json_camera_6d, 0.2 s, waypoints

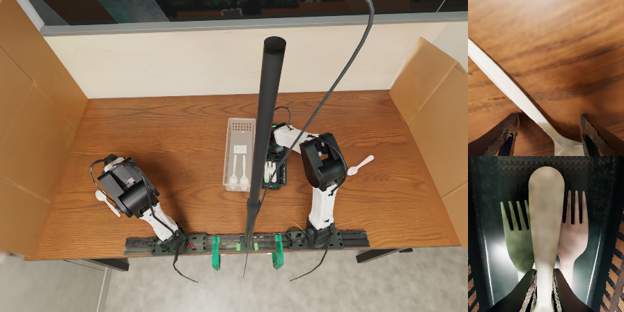R 159 19 1099, 3 41 91, 100 6 -6, 14. L -382 167 1036, 1 52 85, -93 -31 20, 52. Camera 985, -1 -51 -86
{"right": {"position": [0.159, 0.019, 1.099], "rotation": [0.082, -0.910, 0.406, 0.996, 0.061, -0.064], "gripper": 0.014}, "left": {"position": [-0.382, 0.167, 1.036], "rotation": [-0.364, 0.798, -0.480, -0.931, -0.305, 0.200], "gripper": 0.052}}

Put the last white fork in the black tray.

{"right": {"position": [0.159, 0.019, 1.099], "rotation": [0.087, -0.908, 0.409, 0.995, 0.064, -0.071], "gripper": 0.027}, "left": {"position": [-0.382, 0.166, 1.036], "rotation": [-0.358, 0.802, -0.477, -0.934, -0.300, 0.196], "gripper": 0.012}}
